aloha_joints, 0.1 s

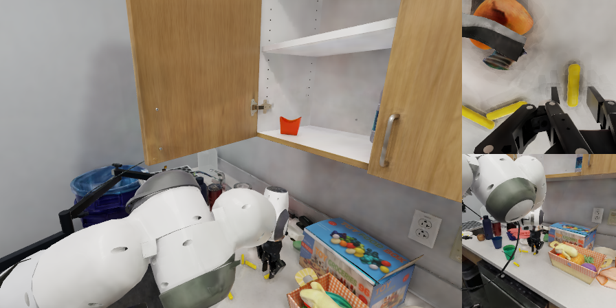R joints -28 56 53 -96 -51 124 -144, 631 191 24, -3 2 -100, 16 -99 -2, 35. Camera 248 -382 700, 36 88 -30, 93 -37 0
[-0.480, 0.985, 0.924, -1.683, -0.897, 2.156, -2.519, 0.40]

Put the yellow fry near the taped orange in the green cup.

[-0.451, 0.999, 0.897, -1.657, -0.924, 2.167, -2.504, 0.40]
